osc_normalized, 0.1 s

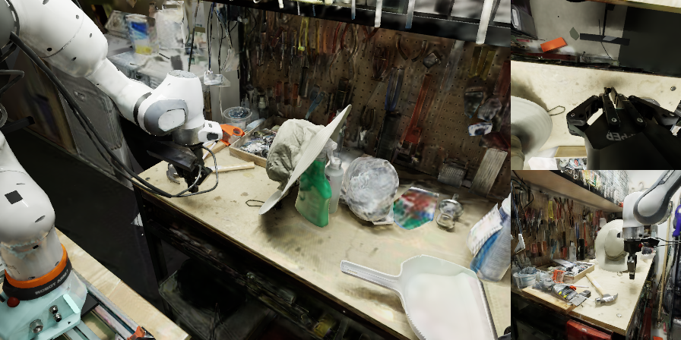R 411 -61 57, -3 1 -100, -10 100 1, 14. Camera -127 -695 693, 65 49 -58, 60 -80 0

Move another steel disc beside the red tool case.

[-0.006, 0.089, -0.019, 0.000, 0.000, 0.000, 1.00]
